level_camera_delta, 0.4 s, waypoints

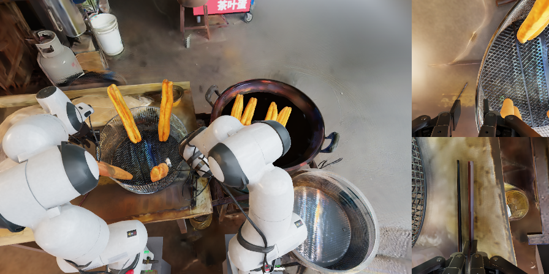R -23 1162 484, -34 94 0, 94 34 -2, 6. L -504 963 556, 7 100 0, 99 -7 16, 35. Camera 1182, 1 85 53, 100 -2 0

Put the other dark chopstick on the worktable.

R500496500500500500494 L500500500500500500499
